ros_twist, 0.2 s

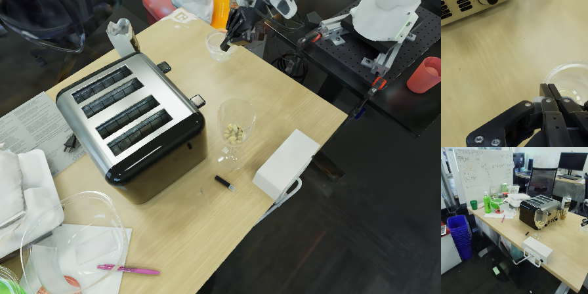R 429 -232 112, 50 -26 -82, -45 -89 2, 3. Camera 831 204 632, -30 -34 -89, -75 66 1

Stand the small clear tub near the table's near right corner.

twist: {linear: {x: 0.001, y: 0.000, z: 0.011}, angular: {x: 0.00, y: 0.00, z: 0.00}}
gripper: {position: 0.000}
